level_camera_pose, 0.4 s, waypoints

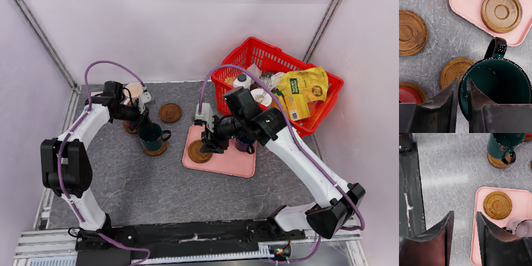R 15 670 357, -80 59 4, 7 3 100, 30. L -186 817 526, 75 62 24, 37 -10 -92, 10. Camera 967, 1 86 51, 100 -1 0
R504668339420559504507503600030 L453704381575562524537490408010

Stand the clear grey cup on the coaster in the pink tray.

R525679352436572527547508588030 L450710381573562528544488411000
